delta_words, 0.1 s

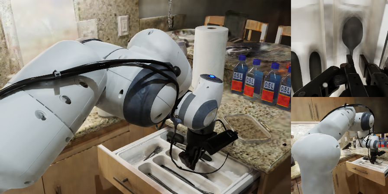R 154 642 864, -11 99 10, -73 -1 -68, 13. Camera 553, 0 40 92, 100 0 0

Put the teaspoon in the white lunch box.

R right 3 down 10 away 6 tipaway 1 tipright 1
